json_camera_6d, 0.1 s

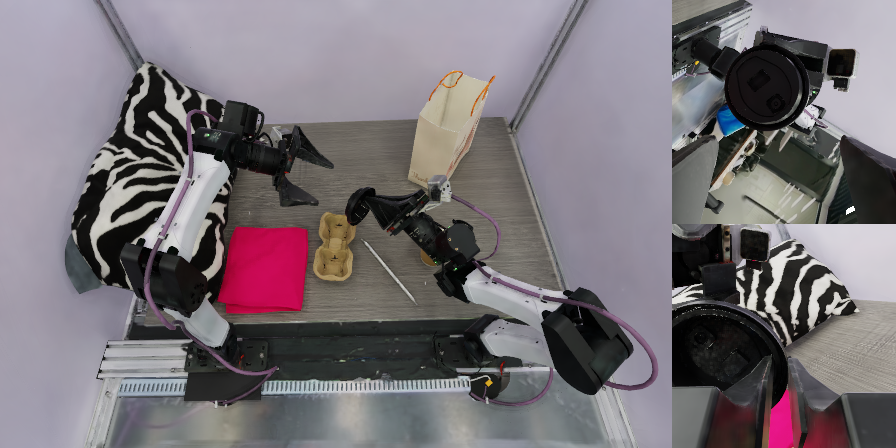R 82 -55 799, -68 -73 8, 56 -44 70, 10. L -34 -89 761, 92 17 36, 36 -75 -56, 87. Camera 952, -3 -50 -87
{"right": {"position": [0.082, -0.055, 0.799], "rotation": [0.476, -0.526, -0.705, 0.557, -0.440, 0.704], "gripper": 0.010}, "left": {"position": [-0.034, -0.089, 0.761], "rotation": [-0.179, -0.641, 0.746, 0.359, -0.749, -0.557], "gripper": 0.087}}

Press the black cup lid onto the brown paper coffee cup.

{"right": {"position": [0.079, -0.055, 0.774], "rotation": [0.550, -0.461, -0.696, 0.501, -0.485, 0.717], "gripper": 0.000}, "left": {"position": [-0.034, -0.089, 0.761], "rotation": [-0.179, -0.641, 0.746, 0.359, -0.749, -0.557], "gripper": 0.087}}
